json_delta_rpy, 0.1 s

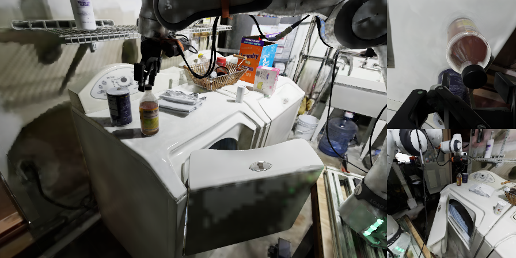R 774 74 180, 19 0 -98, -12 99 -2, 58. Camera 355 615 427, 34 -78 -52, -90 -43 7

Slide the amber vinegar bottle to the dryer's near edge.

{"arm": {"grip": 0.69}}
